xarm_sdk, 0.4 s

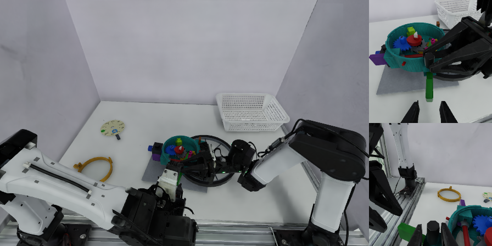R 168 5 174, -11 99 2, 99 11 4, 23. L 100 33 169, 86 -24 -44, -28 -96 -1, 20. Camera -174 11 666, 75 0 -66, 2 -100 2
right.set_servo_cartesian([167.5, 5.4, 173.5, 63.5, -87.6, -147.2])
right.set_gripper_position(202)
left.set_servo_cartesian([100.3, 33.2, 169.2, -178.4, -63.6, -17.6])
left.set_gripper_position(175)

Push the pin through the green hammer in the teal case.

right.set_servo_cartesian([171.0, -20.3, 172.6, 58.4, -87.8, -142.1])
right.set_gripper_position(196)
left.set_servo_cartesian([100.4, 33.2, 169.2, -178.4, -63.6, -17.6])
left.set_gripper_position(165)
